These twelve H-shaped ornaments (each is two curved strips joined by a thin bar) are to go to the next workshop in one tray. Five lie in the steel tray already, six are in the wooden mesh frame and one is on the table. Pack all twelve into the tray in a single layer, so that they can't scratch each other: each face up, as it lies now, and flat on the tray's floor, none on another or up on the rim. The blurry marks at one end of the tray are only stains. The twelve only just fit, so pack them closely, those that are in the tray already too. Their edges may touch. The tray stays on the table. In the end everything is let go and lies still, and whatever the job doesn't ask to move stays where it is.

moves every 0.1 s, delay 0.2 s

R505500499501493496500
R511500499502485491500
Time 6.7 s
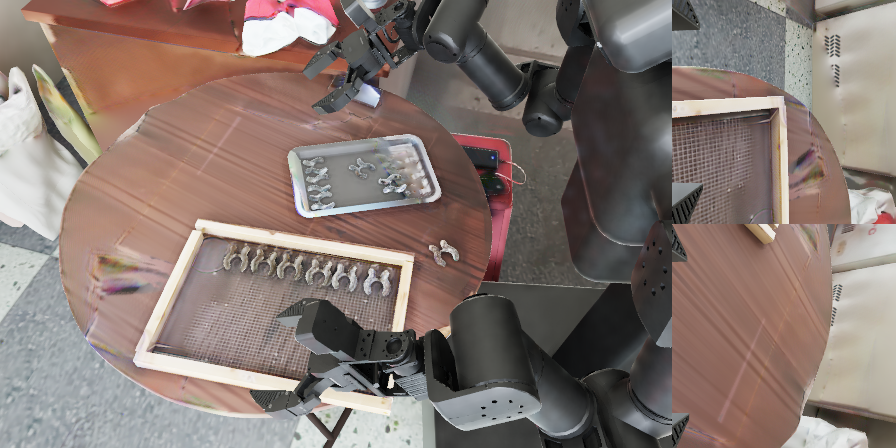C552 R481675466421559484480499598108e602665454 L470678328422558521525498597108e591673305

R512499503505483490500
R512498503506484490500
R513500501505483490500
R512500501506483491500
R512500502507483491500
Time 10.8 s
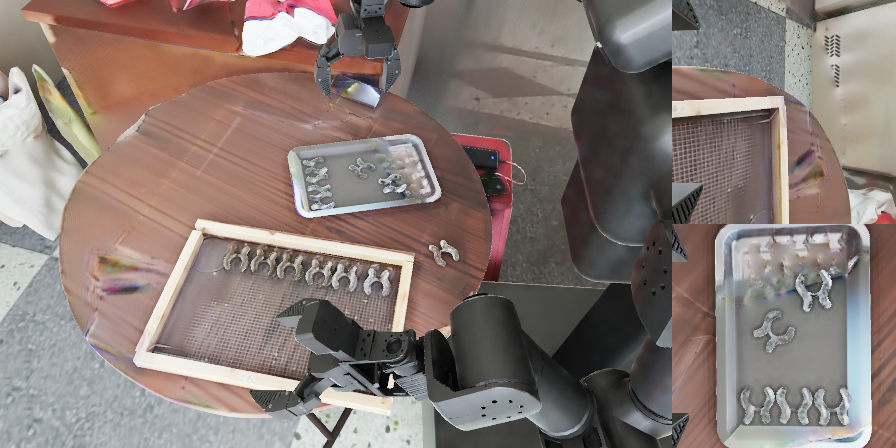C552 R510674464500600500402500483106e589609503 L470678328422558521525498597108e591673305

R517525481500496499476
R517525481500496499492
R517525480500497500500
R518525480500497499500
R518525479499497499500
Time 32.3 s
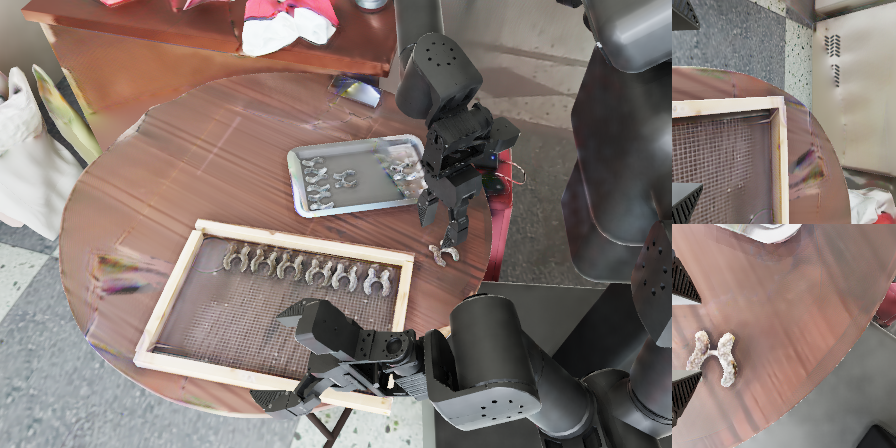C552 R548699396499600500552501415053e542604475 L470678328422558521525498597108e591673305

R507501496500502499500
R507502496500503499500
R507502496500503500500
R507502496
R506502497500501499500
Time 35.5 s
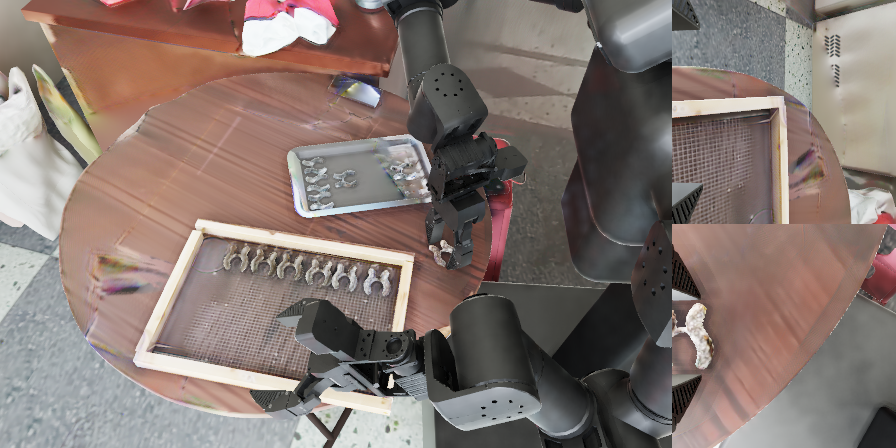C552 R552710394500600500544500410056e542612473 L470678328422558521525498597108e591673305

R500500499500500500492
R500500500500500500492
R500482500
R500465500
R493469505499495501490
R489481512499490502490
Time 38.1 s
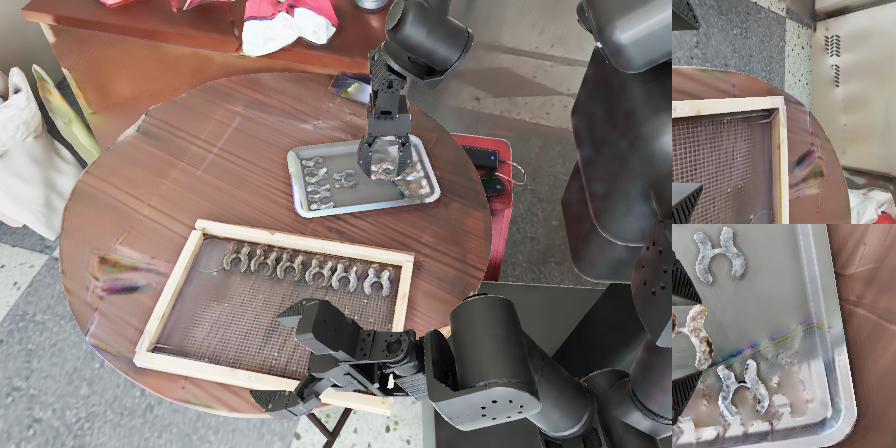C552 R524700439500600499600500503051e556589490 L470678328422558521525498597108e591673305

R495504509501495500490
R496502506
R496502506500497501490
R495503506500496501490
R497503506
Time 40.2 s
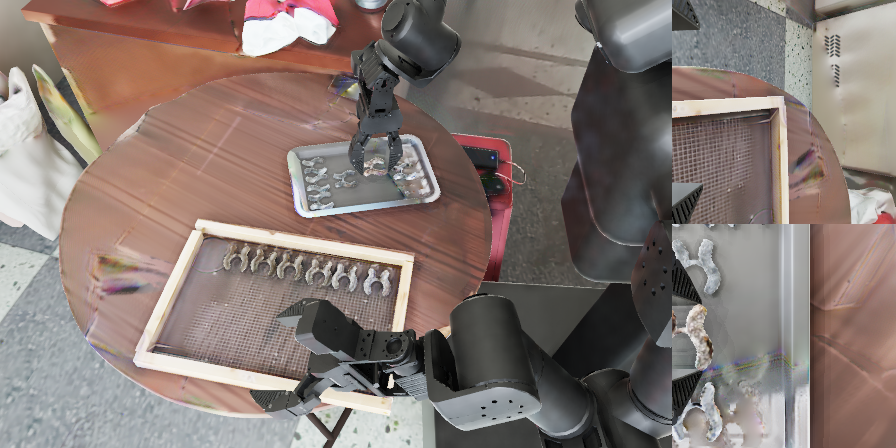C552 R520704445500600500598500519051e558586491 L470678328422558521525498597108e591673305

R500508500
R501509500
R501508499
R501507499
R500504499
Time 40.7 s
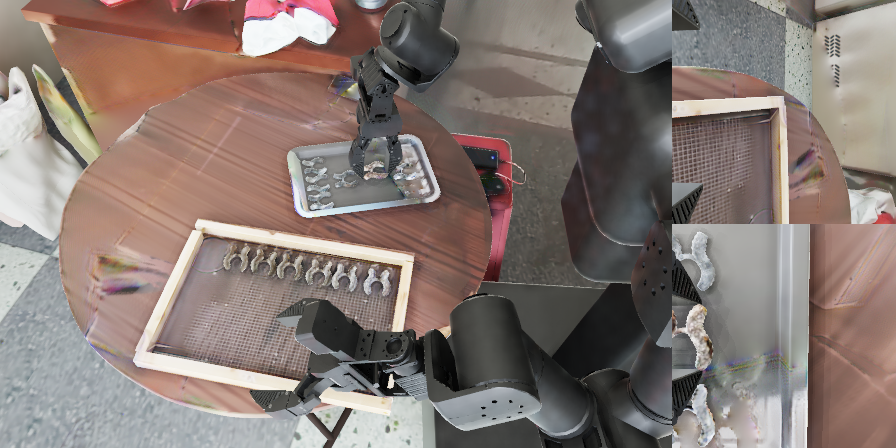C552 R521708445500600500598500519051e557588491 L470678328422558521525498597108e591673305

hold
hold
hold
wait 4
R500500500500499500514
R500500500500499500506
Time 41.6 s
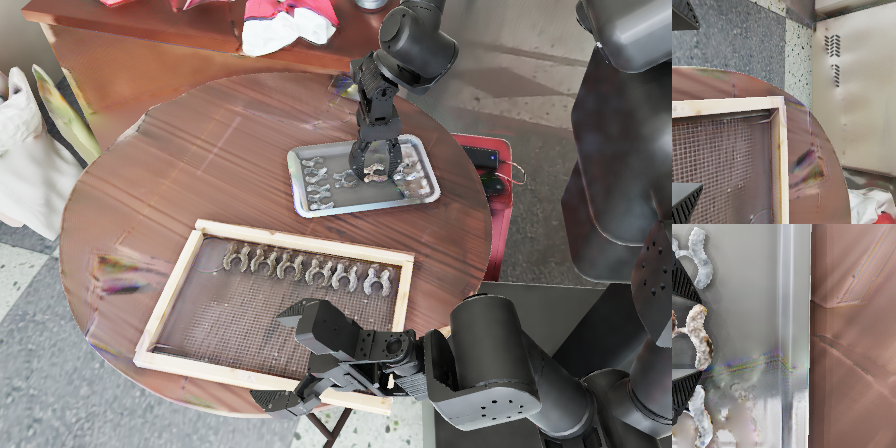C552 R521709445500600500598500519051e556589490 L470678328422558521525498597108e591673305

hold
hold
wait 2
R500488500
R500476500
R492478494499507501500
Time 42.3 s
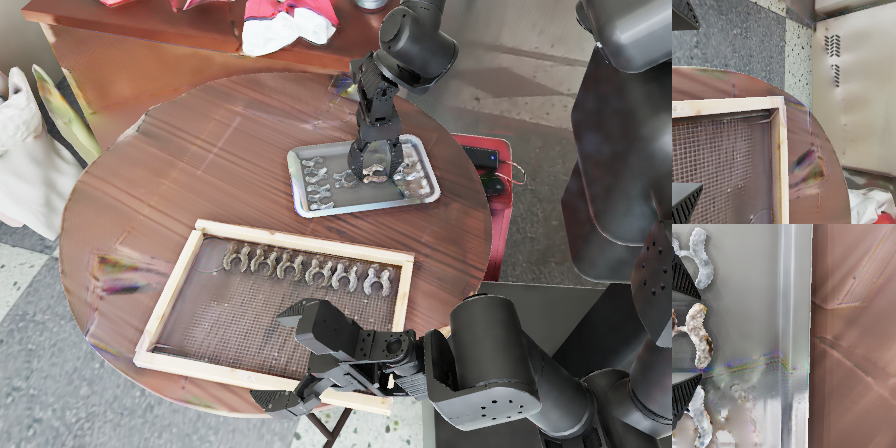C552 R521708445501600500598499520057e556588490 L470678328422558521525498597108e591673305

R485487488498515501500
R478491481497518501500
R474492477497519501500
R472492475497520501500
R472493475497520500500
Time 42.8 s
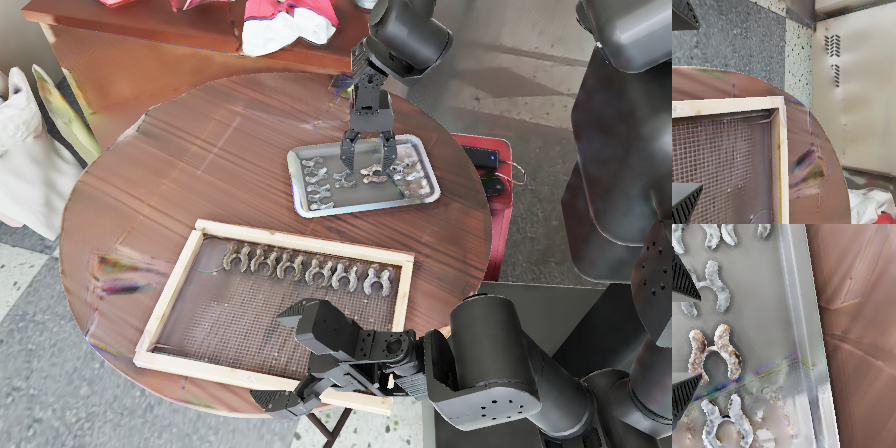C552 R515700440500600498600500499057e554588488 L470678328422558521525498597108e591673305

R472495475497519500500
R472496475498519501500
R473496475498520501500
R473496475497520501500
R473497475497520501500e483506477
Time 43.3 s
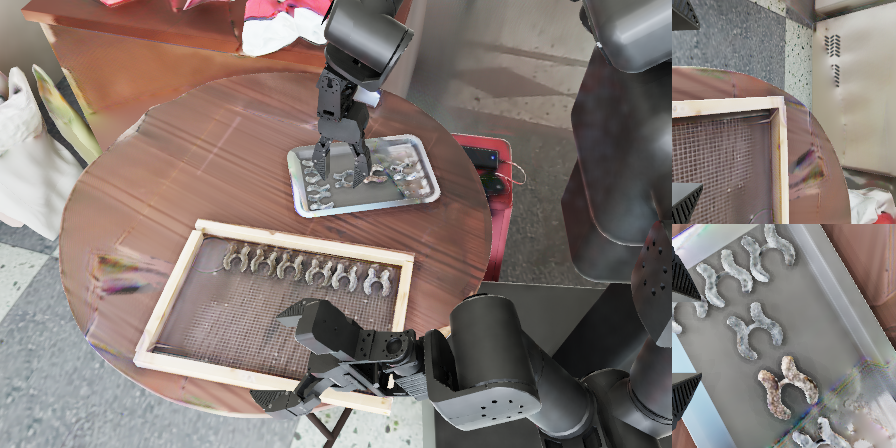C552 R499697428497600495592501460057e543595477 L470678328422558521525498597108e591673305

R474498475497520501500e484501475
R471498478498520502500
R471498478498520502500
R474500477498520501500
R474501477498520501500e488500475
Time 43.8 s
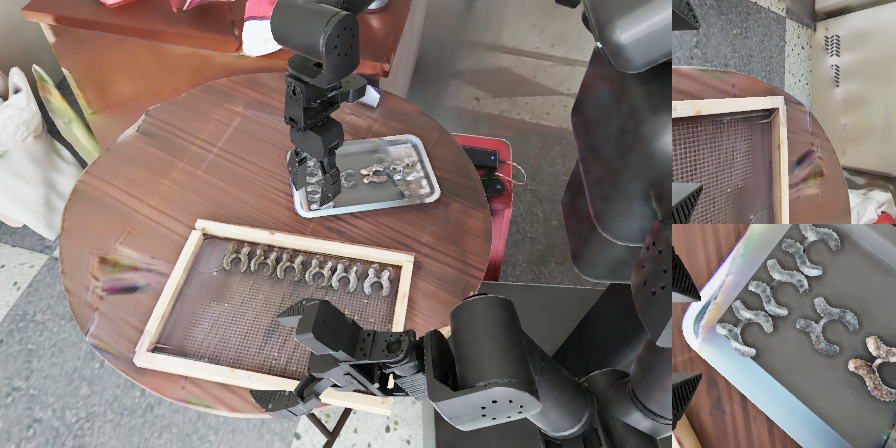C552 R487696417492599493574501433057e536598466 L470678328422558521525498597108e591673305

R474502477498520501500e490498476
R472502481500520502500
R472502480499520502500
R474504479499520502500
R475506480499520502500
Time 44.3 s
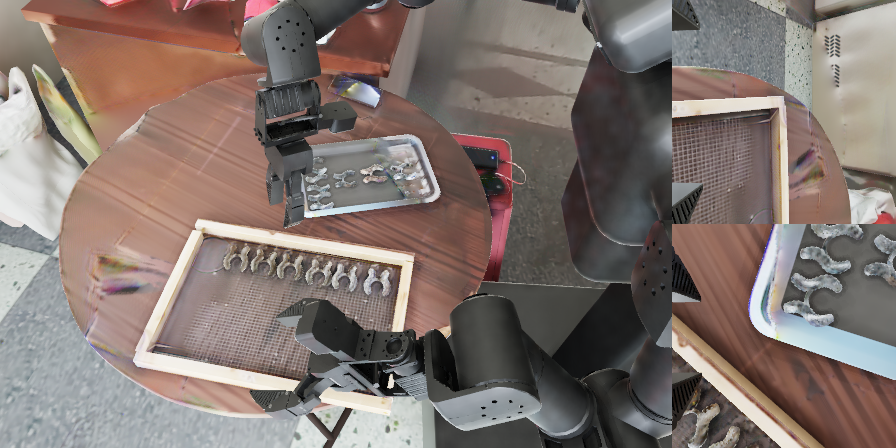C552 R473695405486599493545500411057e530600453 L470678328422558521525498597108e591673305

R478507480499519501500
R487505487500512501500
R489504488500511501500
R488504488499514501500
R490504488499512501500
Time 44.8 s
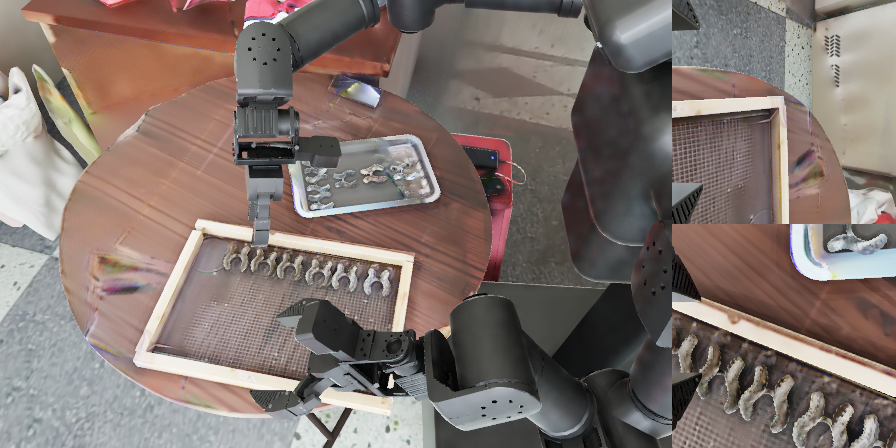C552 R462697396481598498516501401057e528604443 L470678328422558521525498597108e591673305

R492504491500510501500
R493504492500508500500
R495504492499507500500
R496502496500505500500
R498502496500504500500
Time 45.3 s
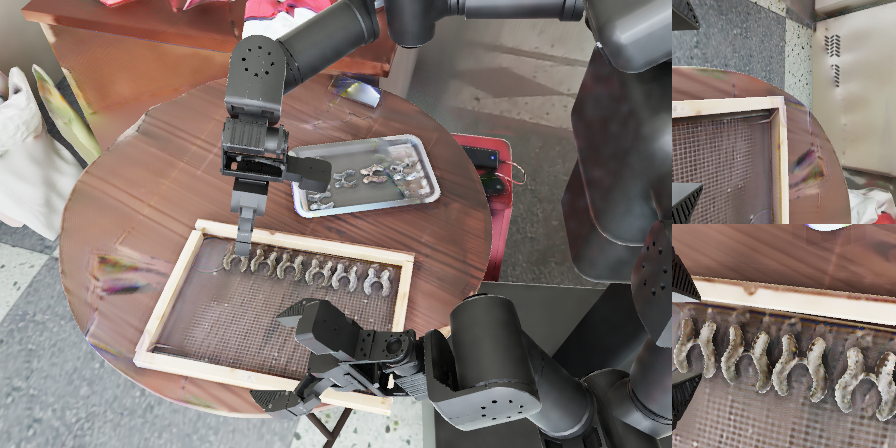C552 R456698392479598501497501400057e528607438 L470678328422558521525498597108e591673305

R497503494499505500500
R497503495499505500500
R498503496500504500500
R498503496500504500500
R500502497
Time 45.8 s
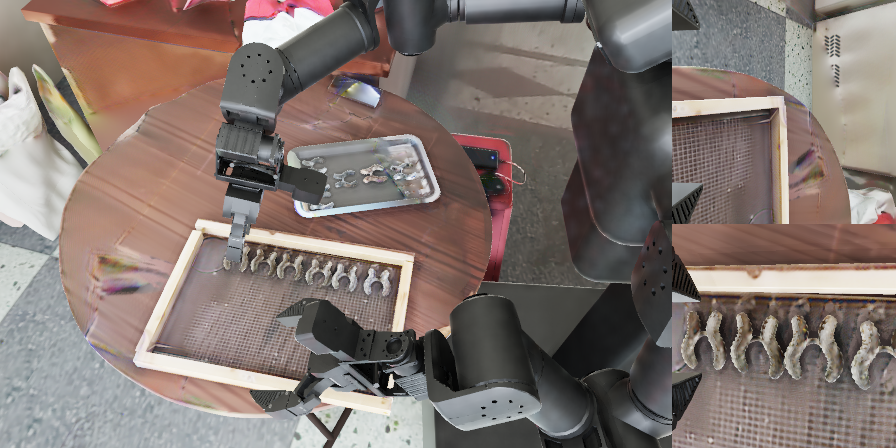C552 R454699390478598503488500401057e528609435 L470678328422558521525498597108e591673305

hold
hold
hold
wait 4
R500504500500500500511
R500506500500500500511
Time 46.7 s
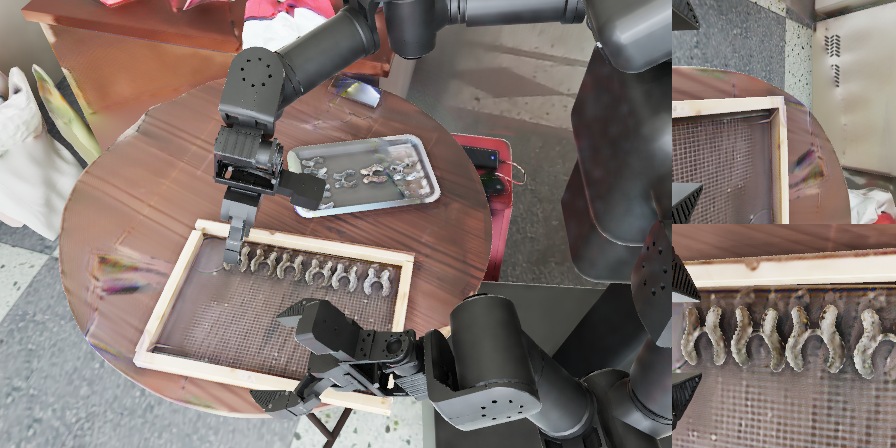C552 R454700389478598504485500401057e528610434 L470678328422558521525498597108e591673305

R501508501500500500509
R501508501
R501509501
R501509501
R501508500
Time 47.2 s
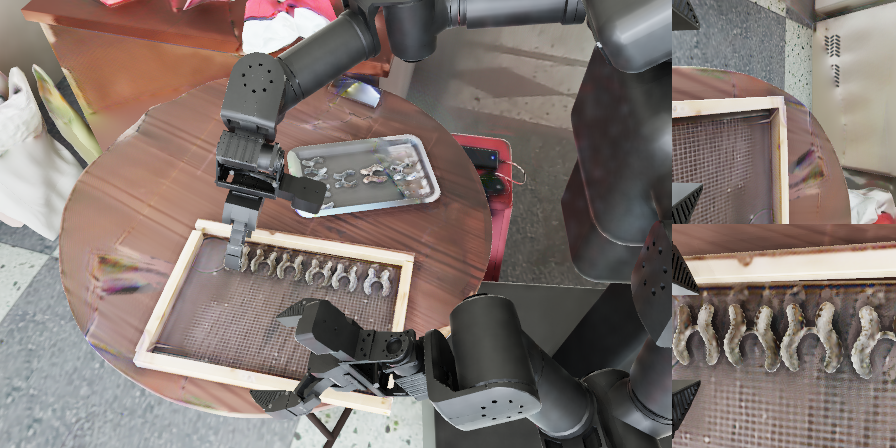C552 R454703389478598503485500401068e528611433 L470678328422558521525498597108e591673305

R500508501
R500505501
R500506500
R500507500
R501508499
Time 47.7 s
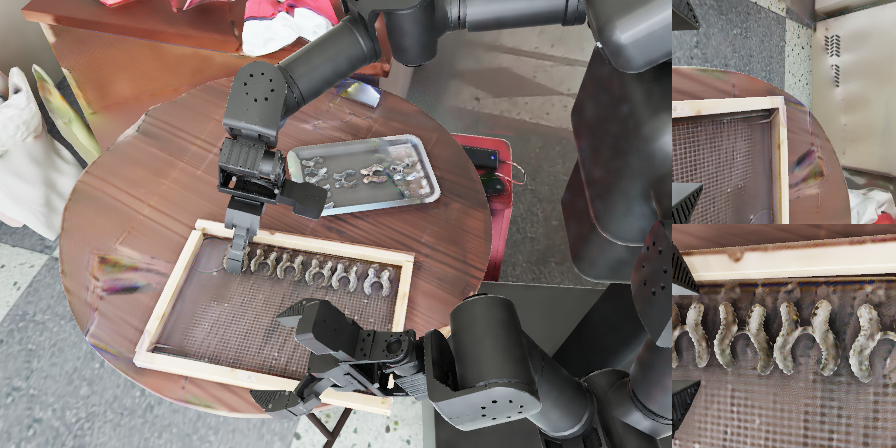C552 R454706389478598503485499401068e529612432 L470678328422558521525498597108e591673305

R500508500
R500505500
R500503501
hold
hold
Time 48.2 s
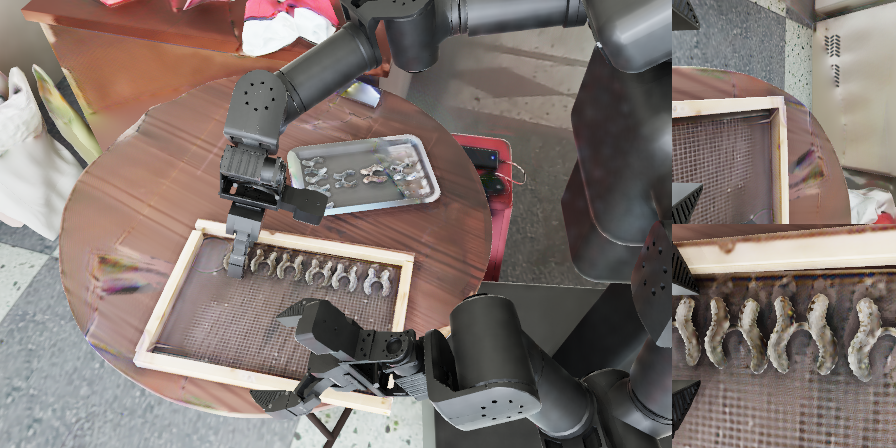C552 R454708388479598503485500401068e529613430 L470678328422558521525498597108e591673305

hold
hold
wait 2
R500500500500500500478
R500500500500500500478
R500500500500500500483
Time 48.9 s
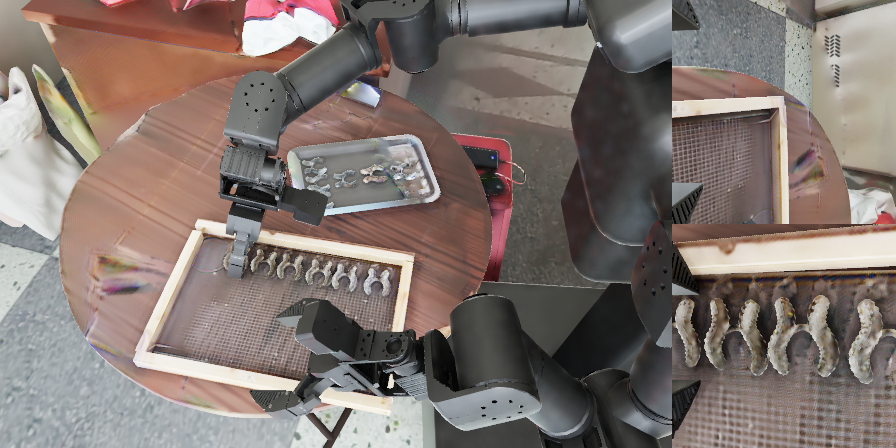C552 R454709388478598503485500401064e529613430 L470678328422558521525498597108e591673305

R500500500500500500492
R500500500500500500492
R500500500500500500492
R500485500
R500470500
R497472498
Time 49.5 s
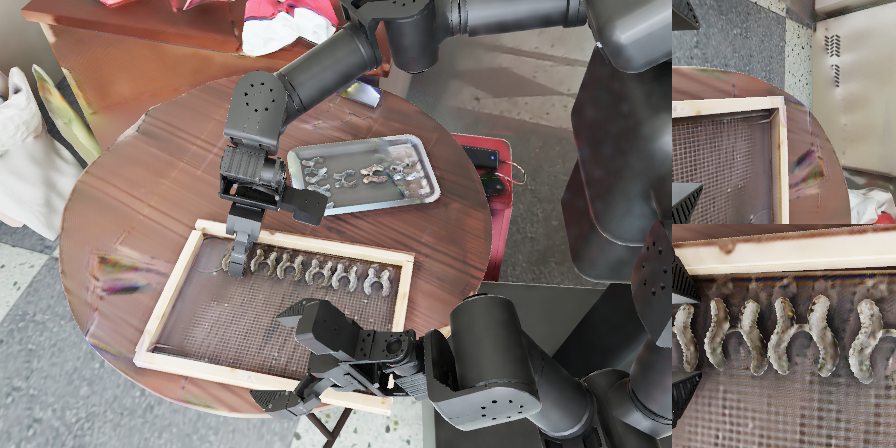C552 R455708389479598504485501401055e529613430 L470678328422558521525498597108e591673305

R497483498
R499492499
R499493500
R499495499
R499497499
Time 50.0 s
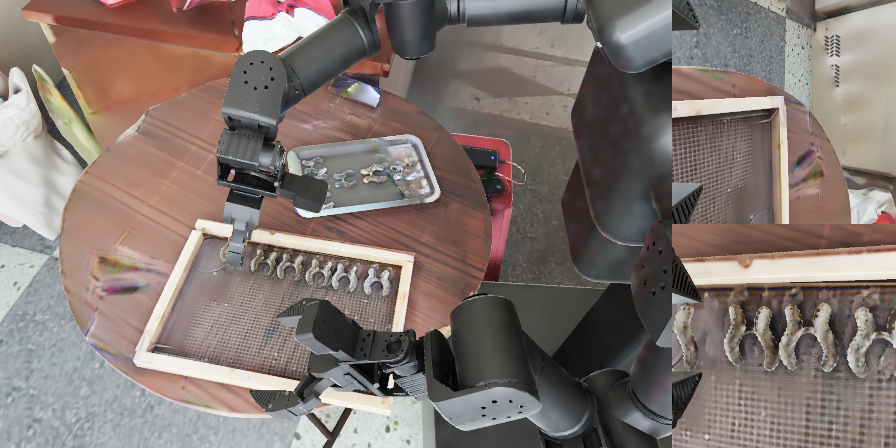C552 R455700389479598504486501401055e528610434 L470678328422558521525498597108e591673305

R499497499
R499497499
R499497499
R499498500
hold
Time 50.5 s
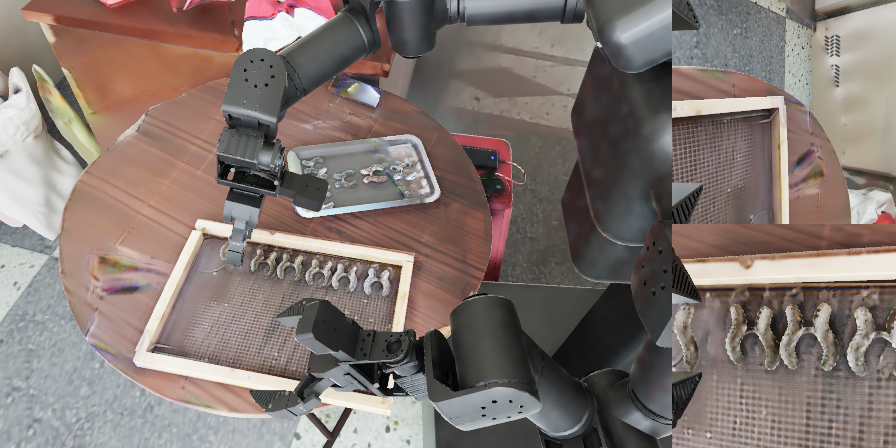C552 R455700389479598503485500401055e528610436 L470678328422558521525498597108e591673305

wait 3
R510496508500507500490
R521493516500514500490
R529496519499516500490
R531498517499515500490
R532499517499515499490
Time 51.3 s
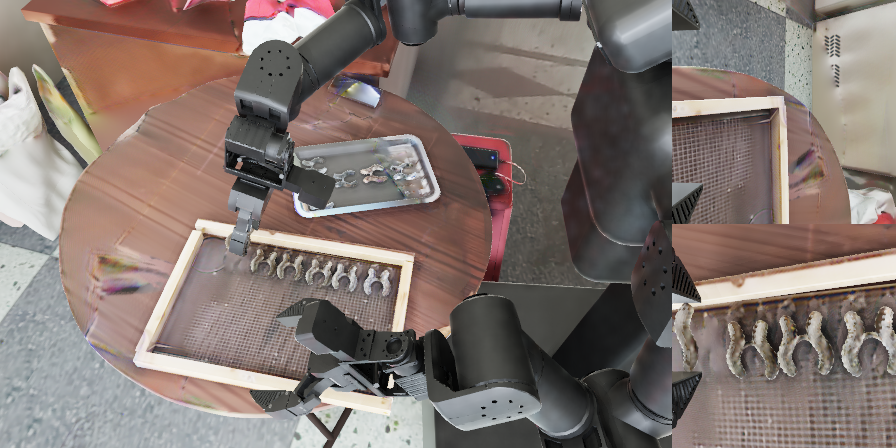C552 R459697393478597507471501404055e530611447 L470678328422558521525498597108e591673305

R531500518500515499490
R530501518500516499490
R530502518499516500490
R530503519499515500490
R530504520500515499490
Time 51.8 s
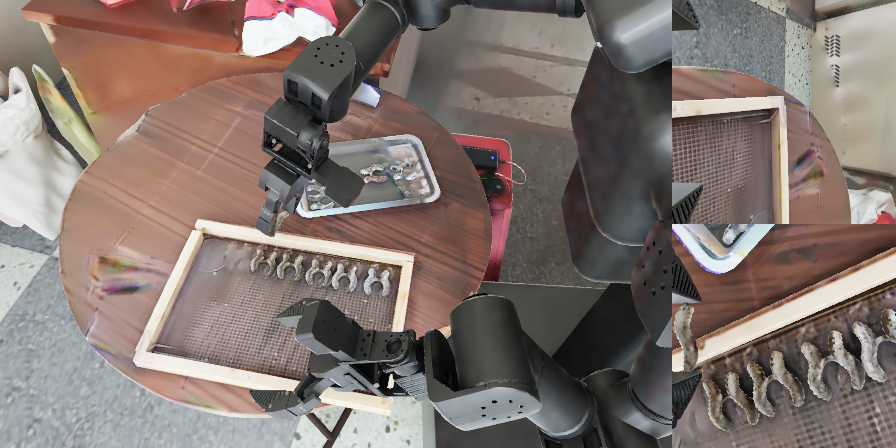C552 R475696404482597513442500419055e539616465 L470678328422558521525498597108e591673305

R529504519500516499490
R529505518500516500490
R530506519500515500490
R530507519500515499490
R530509519500516499490e510499512
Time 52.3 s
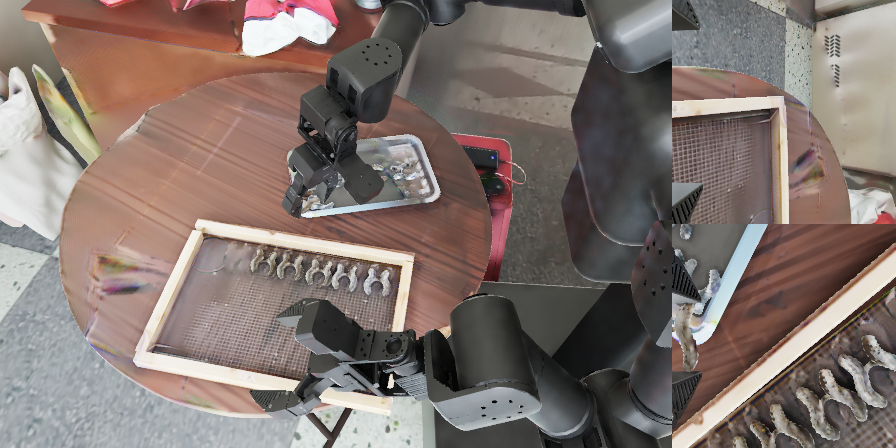C552 R487696414486597517422500437055e545619474 L470678328422558521525498597108e591673305

R529510517500515500490e508497510
R518506512501508500490
R514505510500507500490
R514505510500508500490
R515506509500507499490e501496503
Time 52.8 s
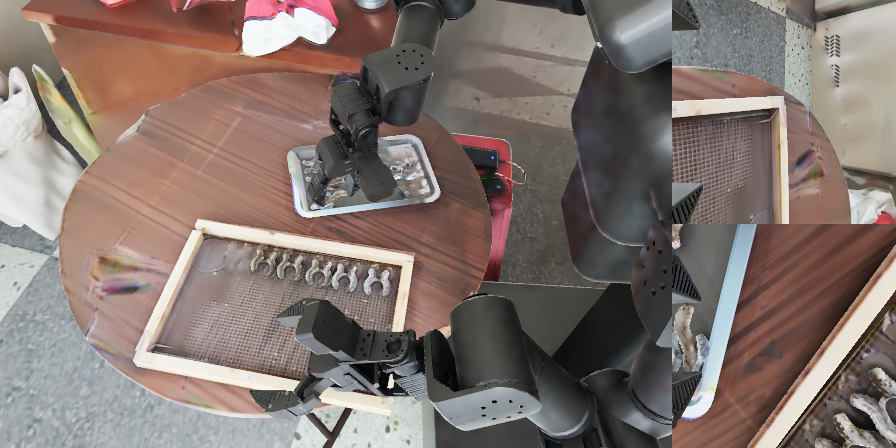C552 R499699422491598520409500458055e550620479 L470678328422558521525498597108e591673305

R512506507500506499490e499494502
R508503507501505500490
R507504506501504500490
R506503504
R506504503500502500490
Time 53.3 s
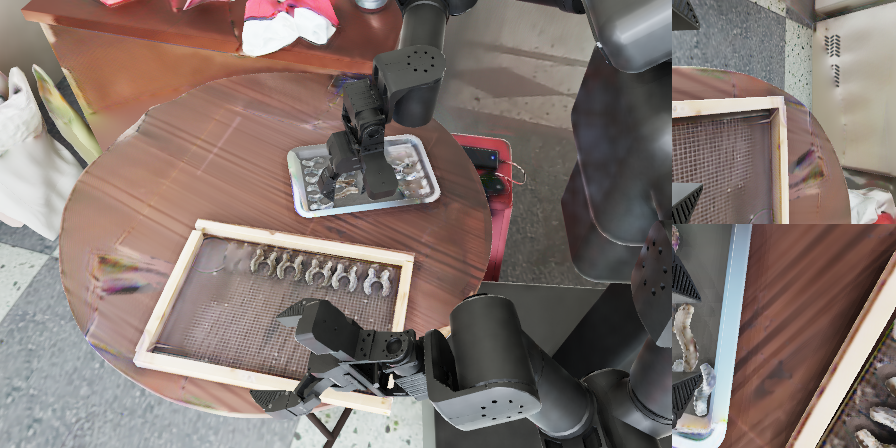C552 R505701426494598521405500469055e551619480 L470678328422558521525498597108e591673305

R507504504500503500490e499495501
R506504504500503500490e498494500
R503502503
R503503502500502500490
R503503502
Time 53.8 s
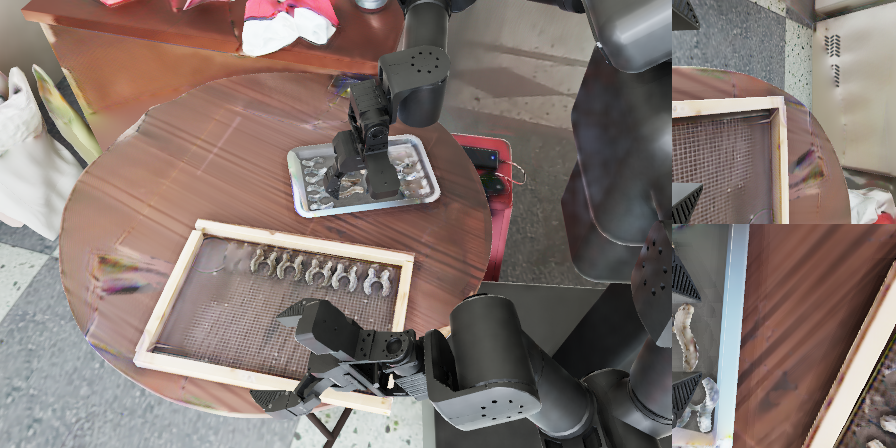C552 R507703428494598521404500474055e551618481 L470678328422558521525498597108e591673305

R502502501
hold
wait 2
R500504500
R500507500500502500490
R500507501
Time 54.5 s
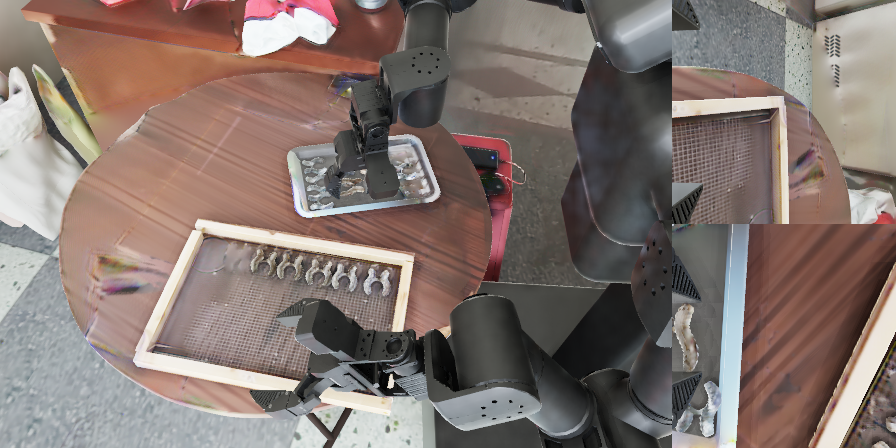C552 R508703428495598521403500475055e551618481 L470678328422558521525498597108e591673305

R499507500
R499507500
R500508499
R500508499
R500507500
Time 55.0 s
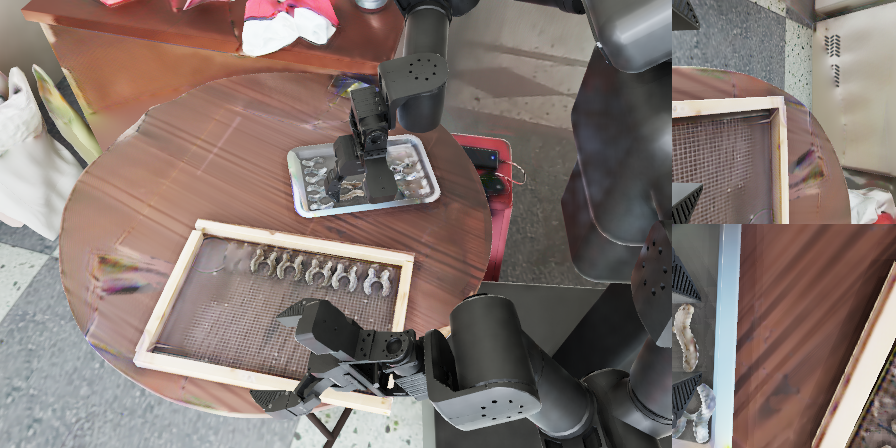C552 R508707428495598521403500477055e552620480 L470678328422558521525498597108e591673305

R500504500
hold
hold
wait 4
R500500500500500500514
R500500500500500500506
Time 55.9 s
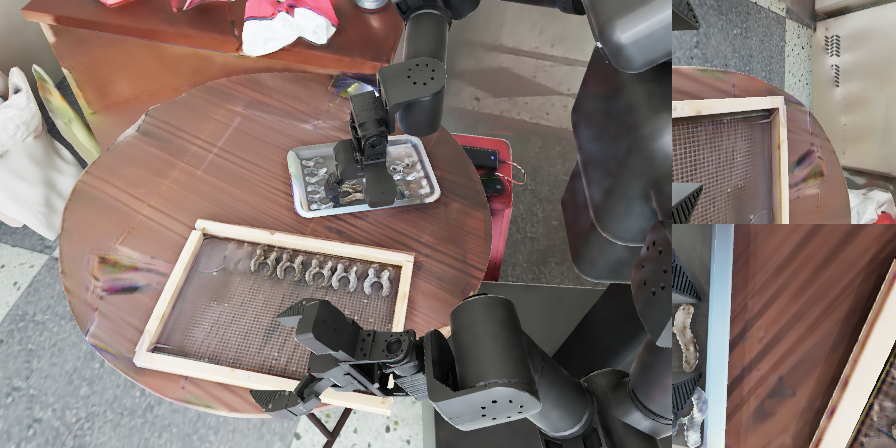C552 R508709428495598521403500477055e552621480 L470678328422558521525498597108e591673305

hold
hold
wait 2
R500488500
R500476500
R492477495500496501500
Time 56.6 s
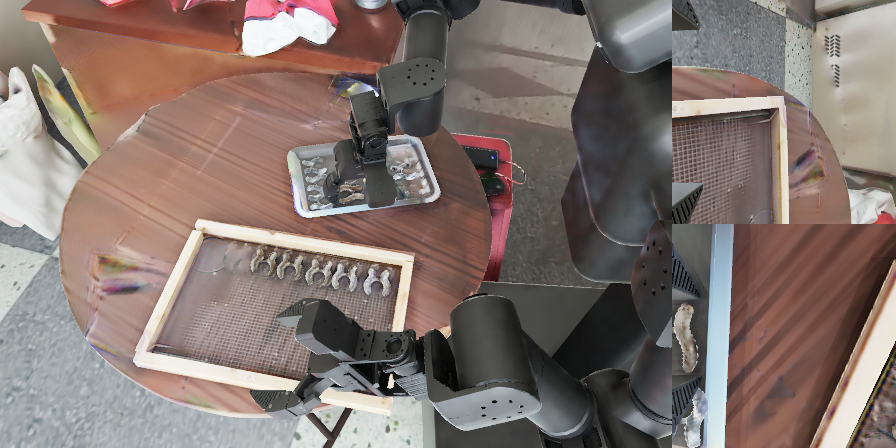C552 R508708428496598521403501477061e551620480 L470678328422558521525498597108e591673305

R486485490499492501500
R481488485498488500500
R477488482497486499500
R474488480497485500500
R473490479498485500500e488487492
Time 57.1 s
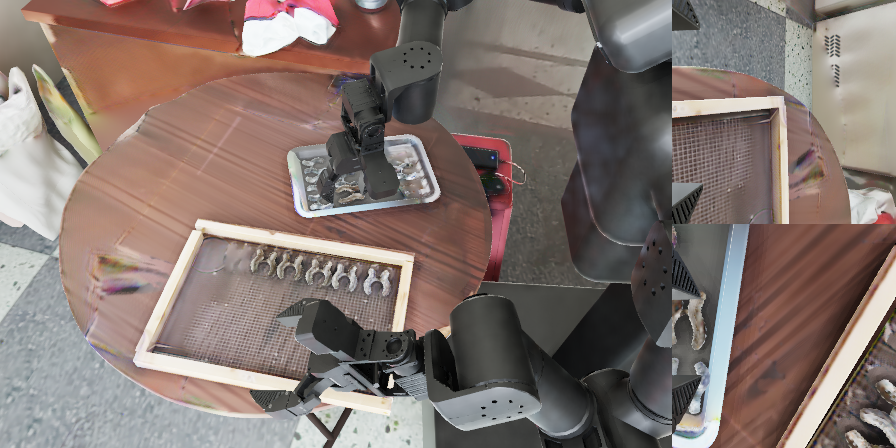C552 R504700423494598519407501464061e549616480 L470678328422558521525498597108e591673305

R474492479498486500500e486488489
R473492480498486500500
R475494480498485499500
R473494479498485499500
R473496479498486499500
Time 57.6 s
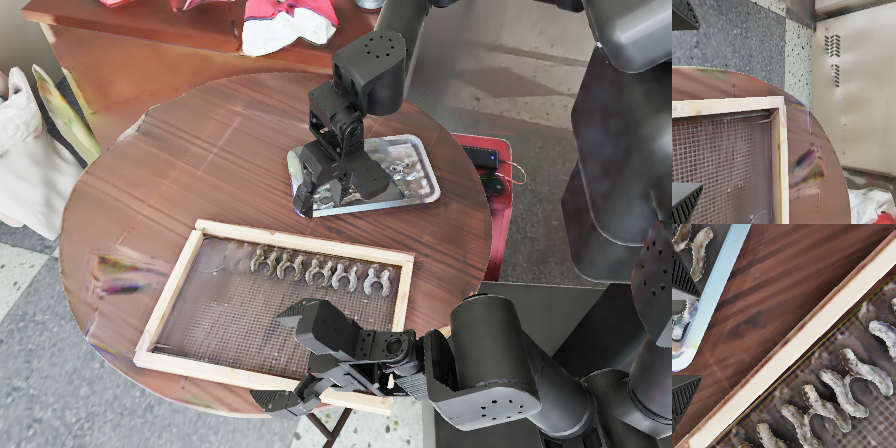C552 R490697411492599511422501437061e543612474 L470678328422558521525498597108e591673305

R473497480498486499500
R474499480498486499500
R474500479499486499500
R474501479499485498500
R475502480499486498500
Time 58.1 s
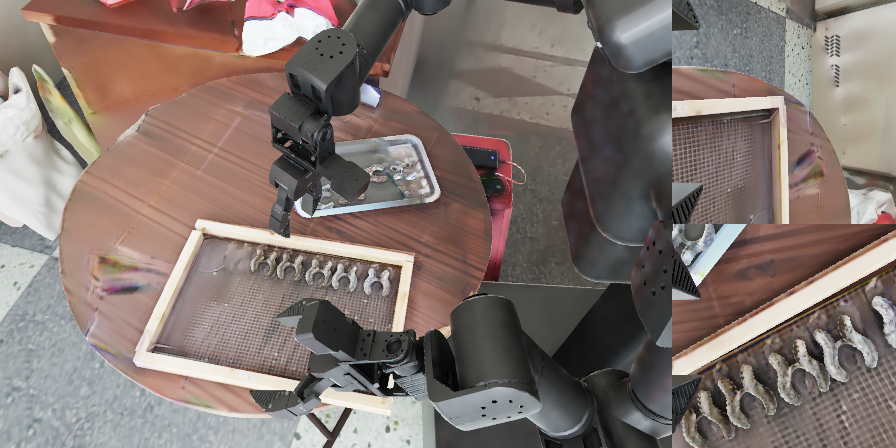C552 R479697401492600506440500420061e537610465 L470678328422558521525498597108e591673305

R483502490500493499500
R487502491500494500500
R488503490499492499500
R488502491500493499500
R489502494500495500500
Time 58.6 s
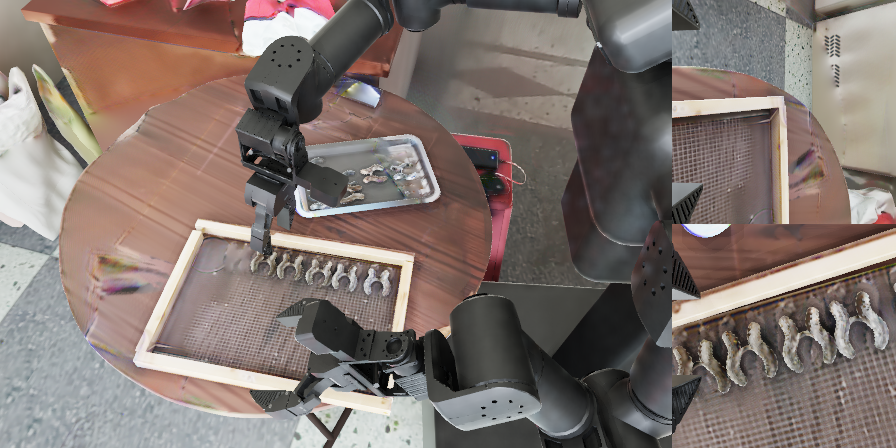C552 R471698393494600503457500410061e531610452 L470678328422558521525498597108e591673305

R491502494500496500500
R493502496500496500500
R495501498
R495502499501498500500
R494503497501497499500e499505482
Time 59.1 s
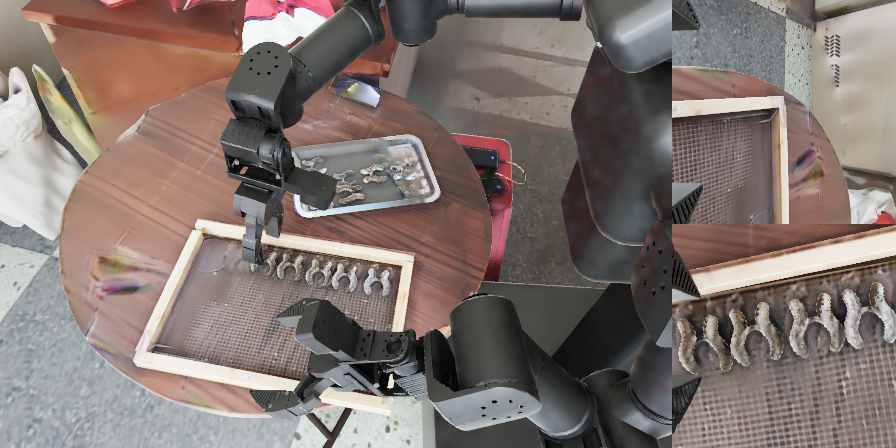C552 R467699389495600501466499406061e529610442 L470678328422558521525498597108e591673305

R495502497500497499500
R497502498
R497503499500498500500
R498502498
hold
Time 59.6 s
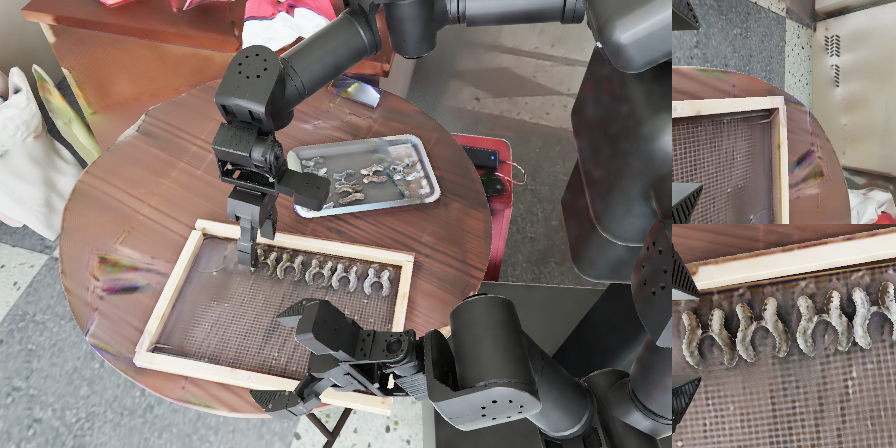C552 R464700387496600501470500405061e528611436 L470678328422558521525498597108e591673305

hold
hold
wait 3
R500503501500500500507
R500506501500500500507
R501508500500500500506
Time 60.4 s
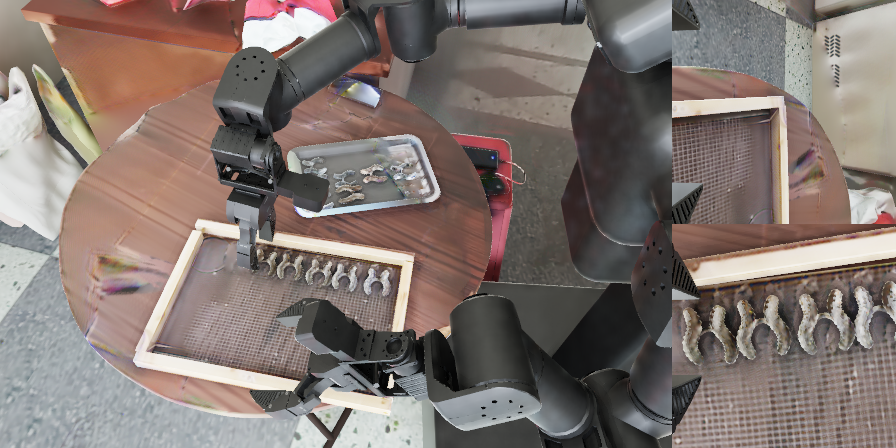C552 R464701387496600501471500404061e528611434 L470678328422558521525498597108e591673305

R501508499
R500508500
R500508500
R500507500
R500506499
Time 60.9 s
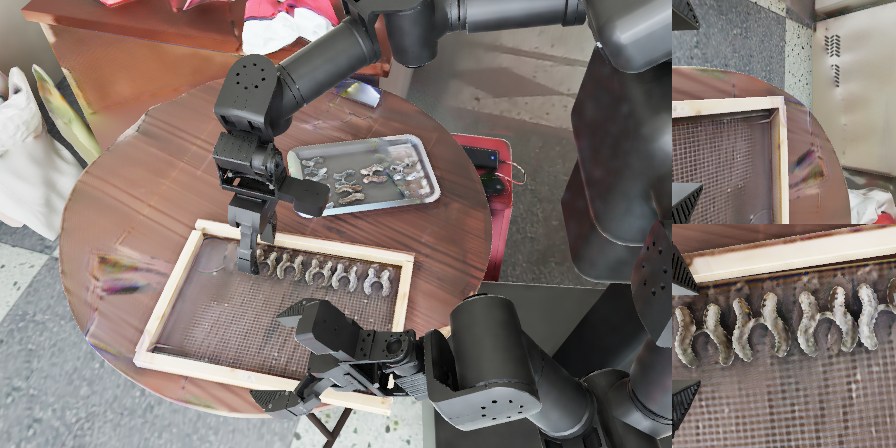C552 R464704387496600501471500404068e529613432 L470678328422558521525498597108e591673305

R500507499
R500507498
R500507498
R500507498
R500505500
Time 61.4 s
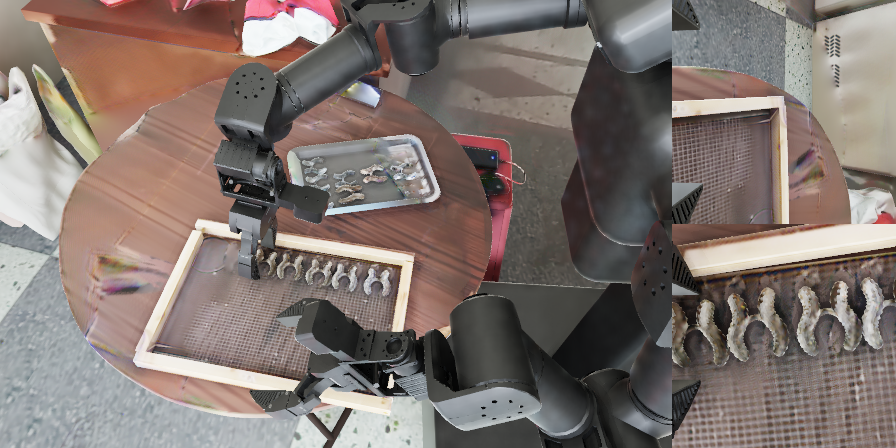C552 R464708387496600501471500404068e529614429 L470678328422558521525498597108e591673305

hold
hold
hold
hold
R500500499500500500477
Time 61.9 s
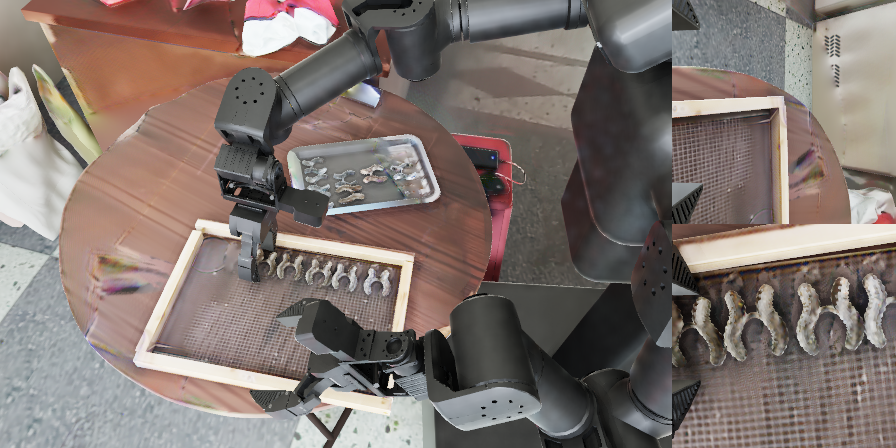C552 R464709387496600501471500404068e529615427 L470678328422558521525498597108e591673305

R500500499500500500477
R500500500500500500482
R500500500500500500491
R500500500500500500491
R500500500500500500492
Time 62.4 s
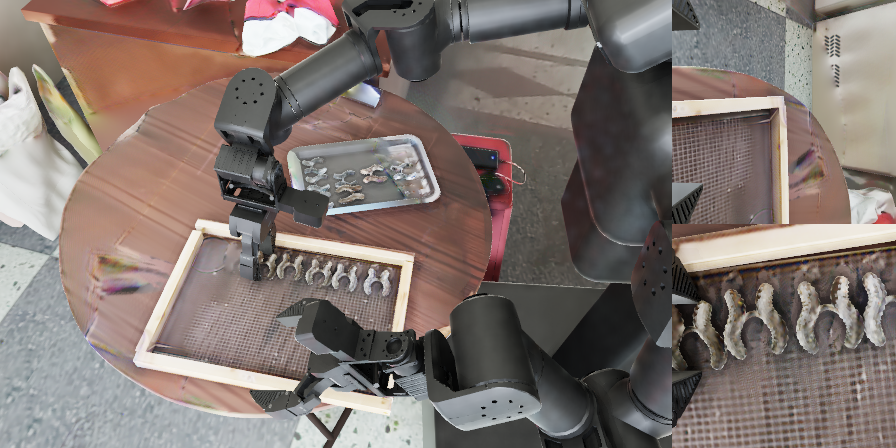C552 R464709386496600501471500404054e529615427 L470678328422558521525498597108e591673305

R500484500
R500467500
R501469506499504501490
R505480513499507501490
R513488523500510500490
R516488526499512500490
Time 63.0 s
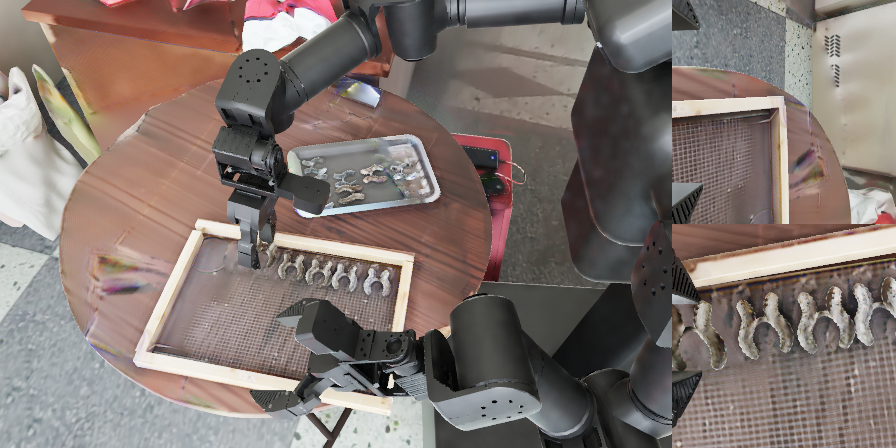C552 R466701390496600502466501406054e530611440 L470678328422558521525498597108e591673305

R517489528499512500490
R518491529499513500490
R519493528499513500490e519506540
R519494529500513500490e521507536
R518496529499513500490
